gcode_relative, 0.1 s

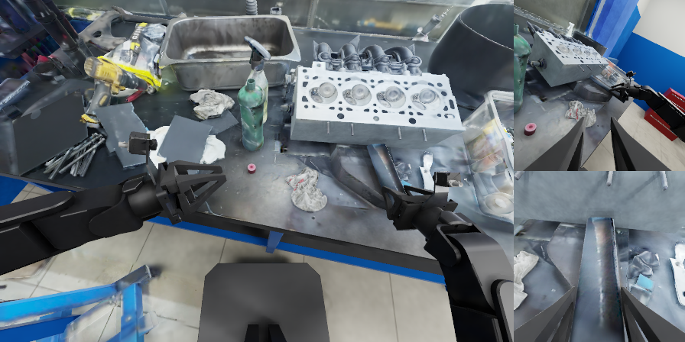R 406 -310 90, 87 4 -50, 5 -100 0, 50. L 383 96 216, 39 -92 -6, -81 -37 45, 29. Base. Camera 219 24 515, 50 0 -87, 0 -100 -1

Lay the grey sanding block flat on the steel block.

T1 G91 G1 X0.3 Y0.1 Z-5.2 A0.0 B0.0 C0.0 S9.1
T2 G91 G1 X0.0 Y0.0 Z0.0 A0.0 B0.0 C0.0 S29.8
